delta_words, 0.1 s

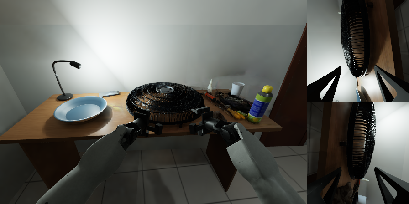R 216 423 587, -43 30 85, -14 -95 27, 87. L -30 419 574, 35 30 89, -11 95 -28, 86. Camera 494, 0 49 87, 100 0 0

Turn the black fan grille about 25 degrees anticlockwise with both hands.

R right 9 up 17 near 23 tipnear 1 tipleft 1 open 1 L left 9 up 18 near 23 tipnear 1 open 1
